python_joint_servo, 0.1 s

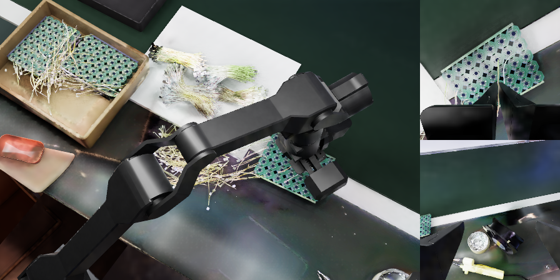R joints 0 69 73 -43 1 0, 354 -232 284, 78 -1 -63, -1 -100 1, 86. L joints -17 134 119 -70 0 -1, 456 89 60, 9 -3 -100, -28 -96 1, 0. Camera 76 -55 975, 30 28 -91, 69 -73 0
right.servo_j([0.002, 1.208, 1.277, -0.747, 0.012, 0.001])
right.gripper.move(0.086)
left.servo_j([-0.297, 2.336, 2.085, -1.222, 0.006, -0.015])
left.gripper.move(0.000)

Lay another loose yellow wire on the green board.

left.servo_j([-0.296, 2.338, 2.093, -1.225, 0.005, -0.010])
